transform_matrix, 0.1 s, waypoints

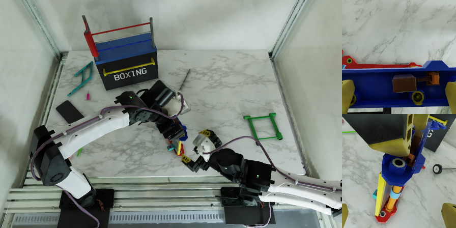R 150 -93 167, 67 65 -36, 74 -64 22, 92. L 232 -24 197, 23 -49 -84, -90 -43 0, 91. Camera -170 -5 946, 50 -1 -87, -1 -100 1
right matrix: 0.084 0.740 0.668 0.150 0.409 -0.637 0.654 -0.093 0.909 0.219 -0.356 0.167; gripper: 0.092
left matrix: 0.364 -0.902 0.233 0.232 -0.758 -0.432 -0.489 -0.024 0.542 0.002 -0.840 0.197; gripper: 0.091

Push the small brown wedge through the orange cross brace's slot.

right matrix: 0.094 0.738 0.669 0.150 0.406 -0.642 0.651 -0.093 0.909 0.210 -0.360 0.168; gripper: 0.093
left matrix: 0.363 -0.902 0.232 0.221 -0.760 -0.431 -0.487 -0.030 0.539 0.001 -0.842 0.206; gripper: 0.092
